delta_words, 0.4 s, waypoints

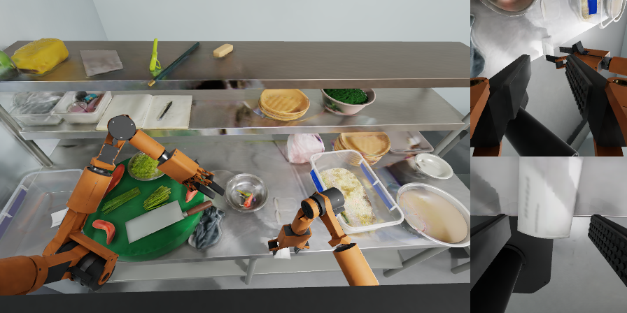R 197 829 280, -1 100 1, 100 1 7, 71. L -47 601 381, 70 71 -13, 69 -71 -14, 34. Base. Camera 853, 2 75 67, 100 -2 0

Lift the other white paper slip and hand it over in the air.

R right 1 down 35 near 13 tipaway 0 open 2 L right 0 tipaway 0 open 1 B500500500
